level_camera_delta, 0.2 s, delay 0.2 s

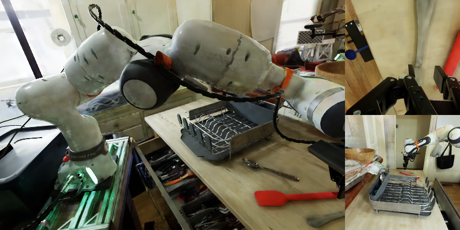R 418 450 303, 3 100 -1, -17 1 99, 31. Camera 503, -5 43 90, 99 12 0

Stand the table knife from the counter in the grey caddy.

R500502497501499500499
